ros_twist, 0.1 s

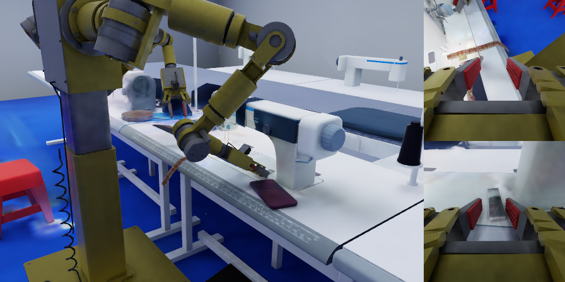R 407 -423 17, 83 6 -56, 7 -100 -1, 42. L 353 -9 128, -21 -60 -77, -94 34 -1, 46. Camera -337 -1209 476, 55 77 -32, 82 -58 0

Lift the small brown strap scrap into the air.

right_twist: {linear: {x: 0.000, y: 0.000, z: 0.000}, angular: {x: 0.00, y: 0.00, z: 0.00}}
right_gripper: {position: 0.021}
left_twist: {linear: {x: 0.000, y: 0.000, z: 0.000}, angular: {x: 0.00, y: 0.00, z: 0.00}}
left_gripper: {position: 0.046}
